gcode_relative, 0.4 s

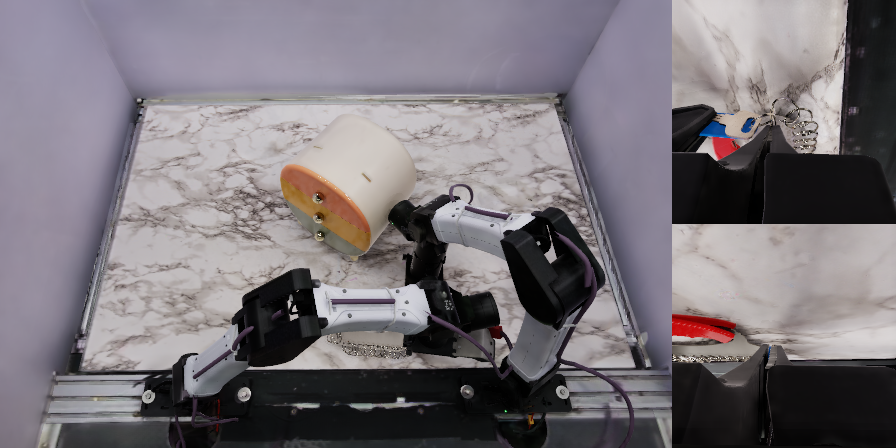R 158 -128 27, -28 6 -96, -16 -99 -2, 4. L 99 -115 32, 8 -15 -99, -98 16 -10, 2. Camera -164 38 965, 49 0 -87, -1 -100 0

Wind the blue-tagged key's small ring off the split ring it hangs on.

T1 G91 G1 X0.4 Y1.4 Z2.3 A0.0 B0.0 C0.0 S0.0
T2 G91 G1 X-0.1 Y-0.1 Z0.8 A0.0 B0.0 C0.0 S0.0
